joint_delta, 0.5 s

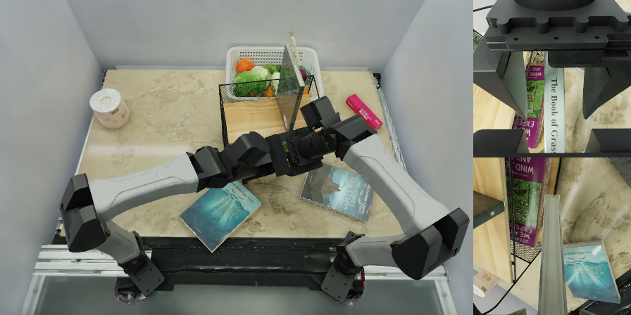R joints -27 77 75 -63 -12 99, 232 -86 228, 26 39 -88, -87 -31 -39, 61. L joints -18 88 75 -31 -11 22, 228 -34 204, 50 -55 -67, -87 -30 -40, 15. Camera -158 14 939, 49 0 -87, 1 -100 1

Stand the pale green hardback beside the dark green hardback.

R500500499503501500440 L500499500498501498485
